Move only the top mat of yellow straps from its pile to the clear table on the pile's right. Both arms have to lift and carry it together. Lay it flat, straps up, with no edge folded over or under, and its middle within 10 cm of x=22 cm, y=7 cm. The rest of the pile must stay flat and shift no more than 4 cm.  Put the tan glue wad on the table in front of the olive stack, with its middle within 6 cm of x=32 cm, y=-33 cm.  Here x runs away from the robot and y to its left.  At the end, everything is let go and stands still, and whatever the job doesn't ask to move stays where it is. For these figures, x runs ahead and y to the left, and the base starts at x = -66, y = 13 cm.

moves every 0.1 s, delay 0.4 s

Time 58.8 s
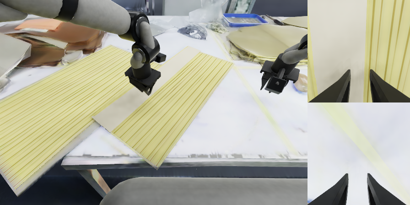C545 R602591360507599509418501557026e602513277 L490589354509598516581502442026e450499290

R503493498 L499493501e504493496
R503497498 L499497502
R503497498 L503498503
R502497498 L502497503
R502497498 L502498502
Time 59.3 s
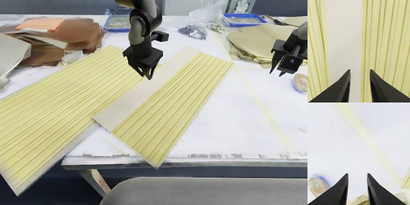C545 R603577361508599510418500557026e601508275 L490576354509598516581502442026e451492285

R502497498 L501498501
R502497499 L500498501
R501497499
R500498500
hold
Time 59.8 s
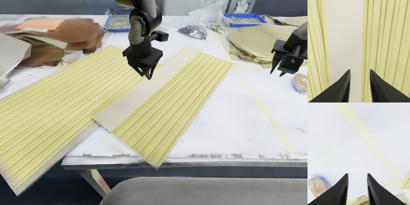C545 R603577361508599510418501557026e601508275 L491576354510598516581501442026e452492285

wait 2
R488502508500500500506 L500504500500500500506
R476505517500500500506 L500508500500500500506
R470506521 L500510499
R466508522 L499513498
R468510521500501500500 L499515498499501500500
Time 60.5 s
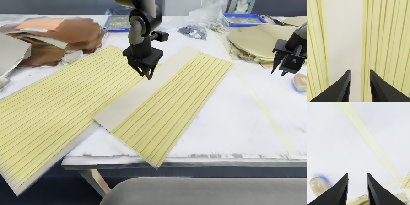C545 R604577360508599510418501558028e601508276 L491576355511598517581501442029e452492285

R468513521 L500515498
R467516520 L499515498e504502504
R468516520 L499516497499502501500e505501504
R472516517499501500500 L501513498
R480512512 L502508499
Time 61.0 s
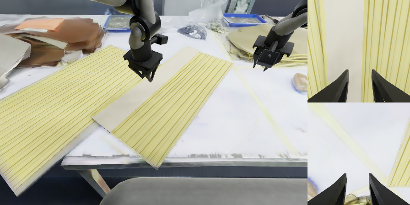C545 R589579371509599511419501558031e596510284 L491581356512598518582500442031e452493286

R484511510 L502508498
R487511509 L500509498
R487512508 L500509498
R488511506 L500508498
R491508506 L500506498
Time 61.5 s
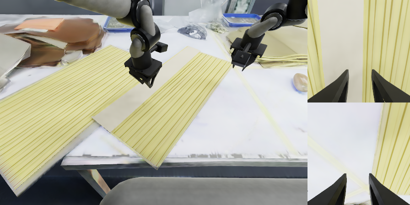C545 R578583379508599511419500559031e590514291 L492586355512598517581501441031e453495288

R492507505 L498505498
R492507504 L498505498
R492508504 L499505498
R492507504 L499505499e505498501
R494506503 L499505499e505497500
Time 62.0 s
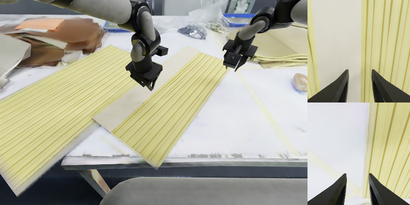C545 R574587382508599511419500559031e588517295 L492589355512598516580500441031e453496289

R496504502 L499502499
R498503501 L501497500
R498503501 L502498500
R498503500 L502499499
R498503500
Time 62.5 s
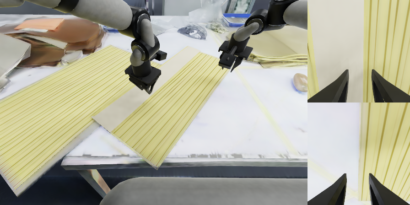C545 R572588383508599511419500559031e586518296 L491592355510598516580501440031e453496289

R498502500
R498501500
hold
hold
hold
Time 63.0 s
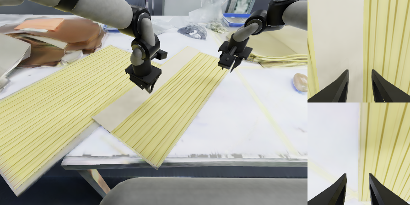C545 R572589384508599511419500559031e586518296 L491592355511598516580501440031e454496289

R500510500 L500505500
R500518500 L500511500
R497520500 L499513499
R497516501 L497514498
R499512501 L497511500
R499510501 L497509500
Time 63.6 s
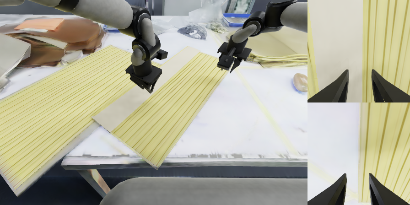C545 R572592384509599510419501559031e586520297 L492592355512598517580501440031e454497290

R499508501 L497508501
R498504501 L496505501
R498504501 L497505501
R499505501 L496506502
R499507500 L496508501
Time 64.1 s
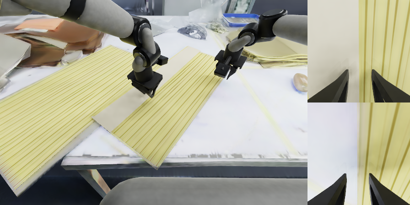C545 R572599384509599510419501559031e585523298 L493597354513598516580499440031e454499291

R499506500 L496507501
R499503501 L496504501
L496502501
L496502501e503498500
L496502501e503498500
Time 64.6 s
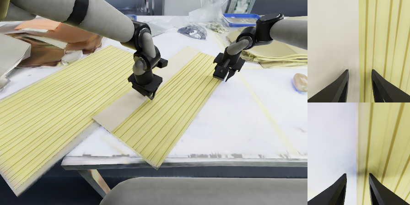C545 R571601384509599510419501559031e585524299 L493600354513598515580499440031e454500292

L496501501
L496501500
L497501499
L498501499
L498501499
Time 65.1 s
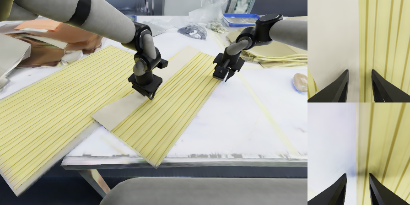C545 R571601384509599511419501559031e585524299 L492600355512598517580501440031e455500292

L498501499
L498501499
L498500499
hold
L498500499
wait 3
R500501499500501500492 L497501500500501500491
R500501500500501500492 L496500501500501500491
R501501499500500500472 L498500499499500500473
R501501498499500500477 L500500498499500500479
R502502498499500499490 L501500498499501500492
R502501498499500499492 L502500497499501500492
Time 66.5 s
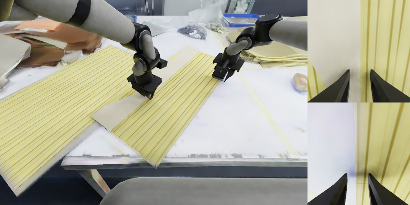C545 R570602385507599512420499560023e585525299 L491600356512598517580501440022e455500292

R502501498499500499492 L502500497499501500492
R502501498499500499492 L501500498
R502501498
R502501498
R502501498
R502501498
R502500498
R502500498
R502501498
R502501498
R502501498
R502501498
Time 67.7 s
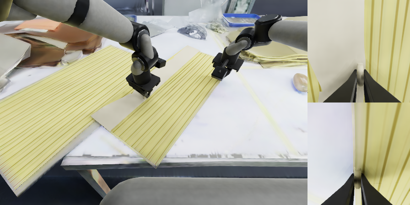C545 R570602385507599512420499560009e585524299 L491600356512598517580501440009e455499292

R502500498
R502501498
R502501498
R504495497 L500490500
R506490496 L500481500
R510482493 L500470501
R516475493 L502462503
R524467492 L502457506503499500493
R528462490 L502456507504499500493
R532460488 L502462507504499500493
R534464486 L502468506503499499493e496490491
R536467485502500498492 L501474505503499499493e495493493
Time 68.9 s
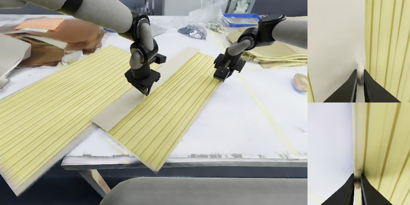C545 R572599381506599508420500559009e588522296 L491591353512599512580498440009e454496289

R533467485 L500480505503499500492
R531468486 L502484505503499501492
R530470487503500500492 L504485505503499500493
R520475493 L504487504503499499492
R517477496503500500492 L504488505503500499492
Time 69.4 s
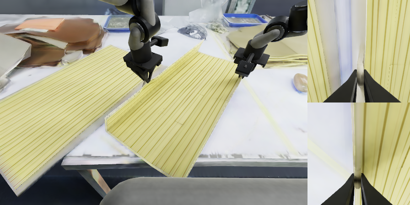C545 R586589372508599507419502559009e594515288 L491580353512598514580499440009e454491285

R515478496503500500492 L505489505504500500492
R516478495504500500492 L505489505503500500492
R514478497504501500492 L504488506504500500492
R513480498503501500492 L505489506504500499492
R510481499503500500492 L504489506504499499492
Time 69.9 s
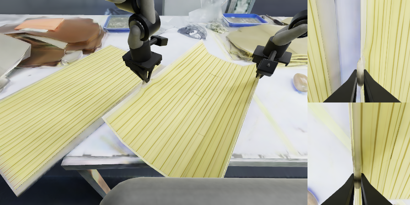C545 R596584366508599507418503557009e598512282 L491579352511599513581499441009e454491285

R509482499503500500492 L502491506503499500492
R509482499503500500492 L502494505
R508482500503500500492 L501495504
R508482499503500500492 L501497503
R507483500503500500492 L500497503
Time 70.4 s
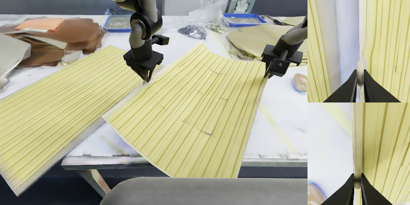C545 R600582363508599507418502557009e600511279 L492578352511598514581499441009e455490284

R504484502503500500492 L500498502
R502485503503499500492
R502485503503499500492
R502485503
R502486503
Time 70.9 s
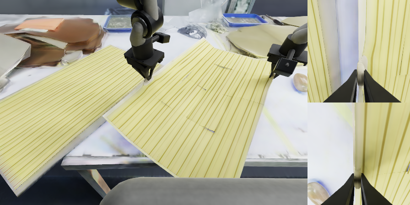C545 R603581361508599507418502558009e601510278 L492577353511598515581500441009e455490284

R502488503
R501492502
R501495501
R501497500
R500497500
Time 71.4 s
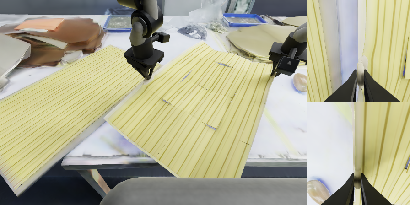C545 R603579362508599509418501557009e601509277 L492577354511598516581500441009e455490284

R500498500
hold
hold
hold
R500514500 L500514499
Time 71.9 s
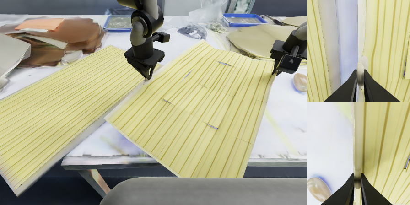C545 R603578362508599510418501557009e601509277 L493577353511598515581500442009e455490284

R501529500 L500529499
R501537498 L499538498
R500540495 L498538495
R501531496 L499528497
R501523498 L498521498
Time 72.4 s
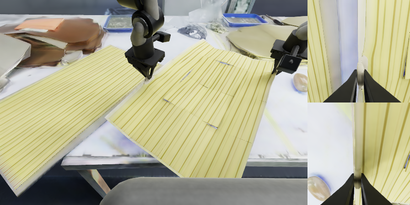C545 R604579364508599513418499557009e601510277 L493580355511598518581501442009e455491285

R500520498 L499518499
R499519498 L498516498
R499518498 L498514498
R498513498 L498509499
R497511498 L498508499
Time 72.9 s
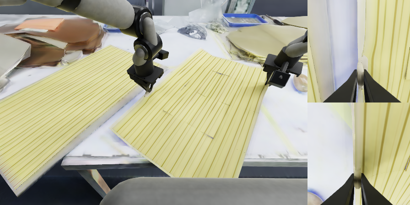C545 R605592363508599512418499557009e602514278 L493592354511598516581500442009e454497290

R498512499 L498509499
R498513499 L497511499
R498514498 L497511499
R498513498 L497510499
R498510498499500500519 L498507499500500500519
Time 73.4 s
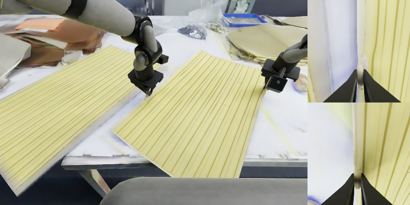C545 R605596362508599512418500557009e602515279 L493596354511598516581500441009e454499291

R498508498499500499519 L498504499500500500519
R497507499499500500516 L498503498499500500516
R496506499 L500503497
R496505499 L500503496
R495505499 L501503495
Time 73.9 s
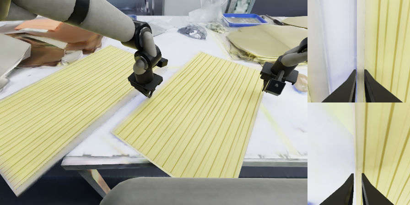C545 R606598362508599512418500558024e603516279 L492599355511598517581501442025e454500292

R496504499 L501503496
R497502500 L500502498
R498501500
R498501500
hold
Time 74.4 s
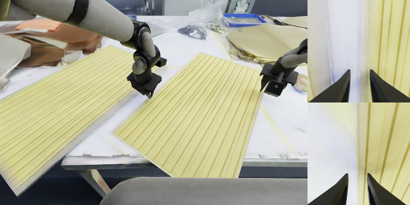C545 R606599362508599511418500558026e603517279 L492599355511598517581501442026e454500292

hold
hold
R500484500 L500484500
R500469500 L501469500
R502455500 L500453502
